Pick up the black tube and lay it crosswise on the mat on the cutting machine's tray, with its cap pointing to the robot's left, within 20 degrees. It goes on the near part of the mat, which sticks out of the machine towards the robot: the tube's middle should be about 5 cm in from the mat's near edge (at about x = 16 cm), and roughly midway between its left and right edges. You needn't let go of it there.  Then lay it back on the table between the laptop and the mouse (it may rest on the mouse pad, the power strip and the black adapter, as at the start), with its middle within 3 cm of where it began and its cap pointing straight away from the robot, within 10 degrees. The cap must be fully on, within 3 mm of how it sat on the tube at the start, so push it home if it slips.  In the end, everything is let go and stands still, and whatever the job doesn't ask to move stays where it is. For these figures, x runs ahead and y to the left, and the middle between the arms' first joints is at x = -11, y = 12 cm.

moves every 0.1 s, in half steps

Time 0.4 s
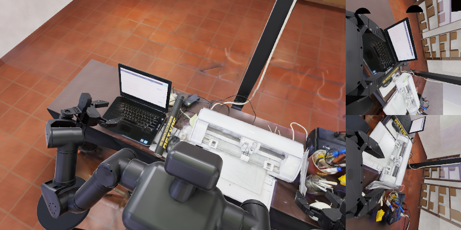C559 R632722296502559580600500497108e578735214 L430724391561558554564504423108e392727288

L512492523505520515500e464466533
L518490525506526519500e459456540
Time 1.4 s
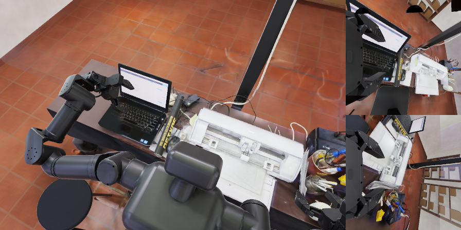C559 R632722296502559580600500497108e578735214 L450723404557581515488526404108e377694324

L565540509498558529500e524422610
L565548504496558530500e538426610
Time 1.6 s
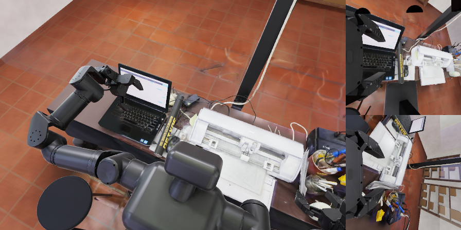C559 R632722296502559580600500497108e578735214 L456726405552585506471524408108e379688332

L564554496494560531500e553434610
L562560488493562529500e567442608
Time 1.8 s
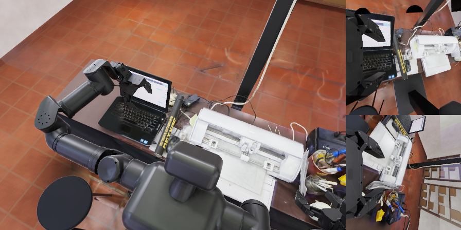C559 R632722296502559580600500497108e578735214 L465732404539591491443517419108e386680346

L560562482494562527500e579452601
L552564479492560527500e589460594
